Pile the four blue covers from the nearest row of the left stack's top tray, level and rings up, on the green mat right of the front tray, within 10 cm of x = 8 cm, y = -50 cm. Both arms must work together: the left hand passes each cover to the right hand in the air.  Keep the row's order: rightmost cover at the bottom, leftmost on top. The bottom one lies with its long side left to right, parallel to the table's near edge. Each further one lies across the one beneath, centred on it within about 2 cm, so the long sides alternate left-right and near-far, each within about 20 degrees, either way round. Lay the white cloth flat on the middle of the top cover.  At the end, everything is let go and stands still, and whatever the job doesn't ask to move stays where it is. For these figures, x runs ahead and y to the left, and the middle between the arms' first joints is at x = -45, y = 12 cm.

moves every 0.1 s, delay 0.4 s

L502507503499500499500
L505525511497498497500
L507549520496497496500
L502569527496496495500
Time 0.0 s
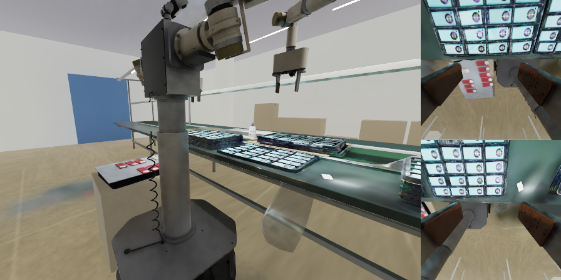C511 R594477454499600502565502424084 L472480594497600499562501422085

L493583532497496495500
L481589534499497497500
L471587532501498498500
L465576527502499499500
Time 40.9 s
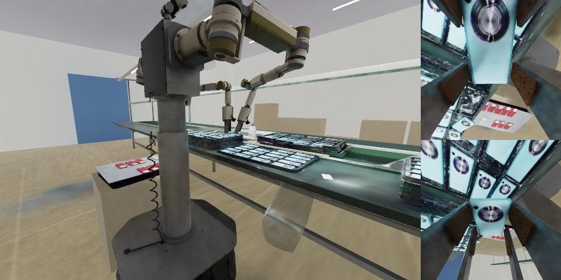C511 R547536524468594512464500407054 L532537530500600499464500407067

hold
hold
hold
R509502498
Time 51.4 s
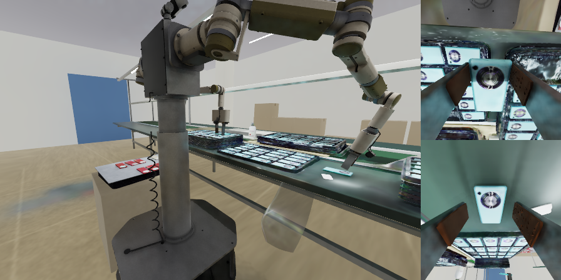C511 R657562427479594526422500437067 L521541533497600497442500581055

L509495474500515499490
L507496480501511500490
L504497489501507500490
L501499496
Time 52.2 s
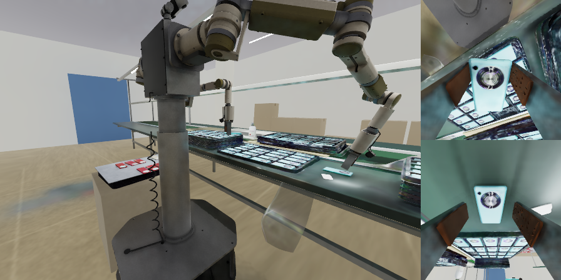C511 R657562427479594526422500437067 L530537512500600500485500599055

R492498518501497501500
R466491565502488503500
R429480617503477505500
R392467647504467505500
R427477592503478502500
R410470585502476501500
R362454602500465499500
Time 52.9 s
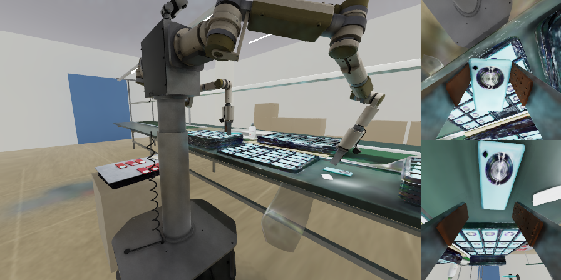C511 R643559453470592524434498425067 L530537512500600500485500599055

R404468566501476499500
R410471545501477497500
R381463543500470495500
R380464534501470495500
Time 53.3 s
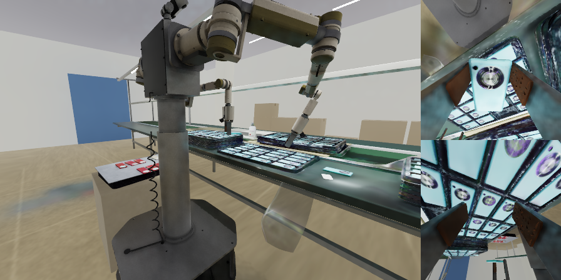C511 R595543499460591510473499404067 L530537512500600500485500599055

R428479514501482496500
R473492504501493499500
R496499500
hold
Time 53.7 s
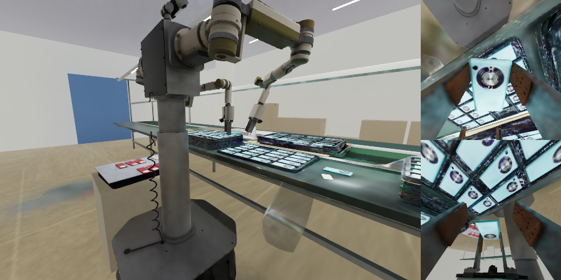C511 R553530515464593496510500400067 L530537512500600500485500599055

hold
hold
R501507499500501500500
R502520496500503500500
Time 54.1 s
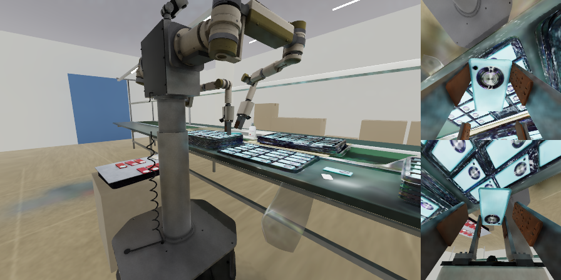C511 R546528515465594495516501401067 L530537512500600500485500599055

R502522495499504500500
R500511496
R499503499
hold
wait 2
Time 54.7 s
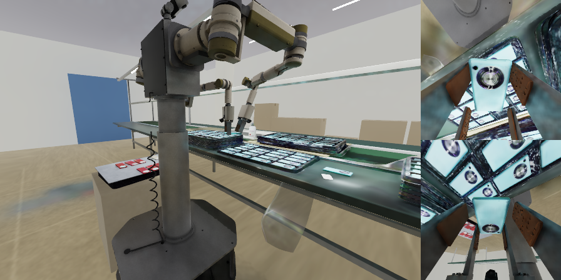C511 R547534514466594496512500401067 L530537512500600500485500599055

R500500500500500500479
R500500500500500500480
R500500500500500500493
R500500500500500500493
R500500500500500500493
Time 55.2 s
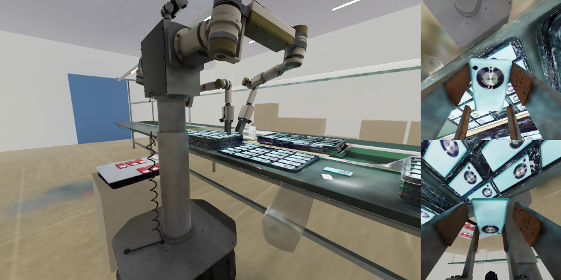C511 R547534514466594496512500401054 L530537512500600500485500599055

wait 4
L500499500500500500514
L500499500500499500512
L500493500
L500488500
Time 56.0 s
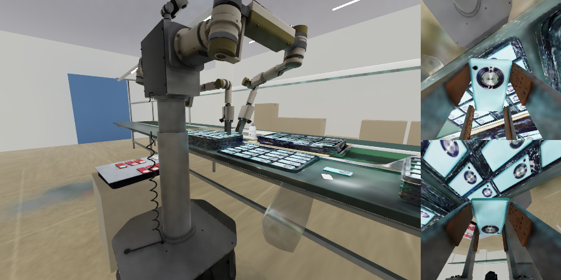C511 R547534514466594496512500401054 L530537512500600500485500599055

L501487500
L501493500
hold
hold
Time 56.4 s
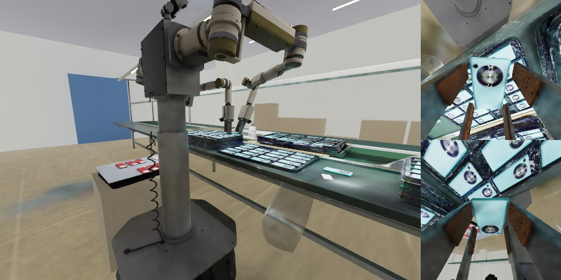C511 R547534514466594496512500401054 L530535512500600500485500599067

hold
R502501500
R506502499500503499490
R512504497500508499490
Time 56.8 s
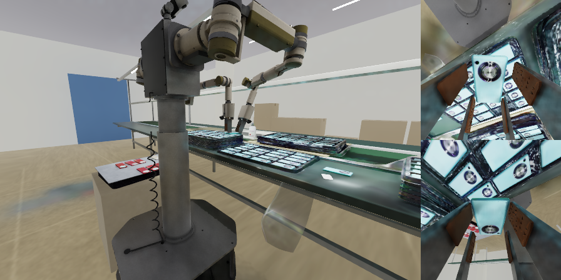C511 R547535514466594496512500401054 L530533512500600500485500599067

R519507495499512498490
R525510494498515498490
R529511492498518498490
R535513489498521497490
R539514486498523497490
R542515483498526498490
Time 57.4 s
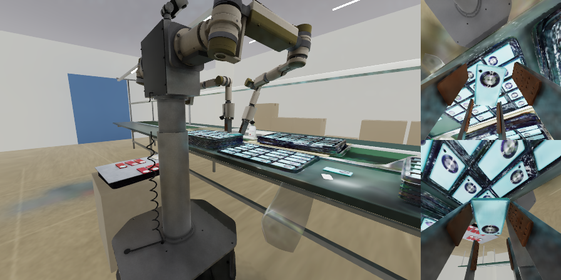C511 R555537513468595500495498400054 L530533512500600500484500599067

R545516480498528498490
R547516476498529497490
R548516472498530497490
R550517468498532498490
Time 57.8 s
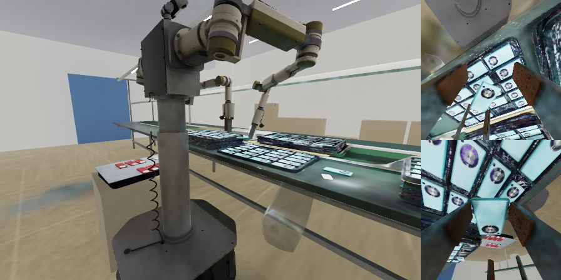C511 R571543507473596508459496409054 L530533512500600500484500599067

R550516465499532498490
R549515461499532498490
R548513458499532498490
R547512455500532498490
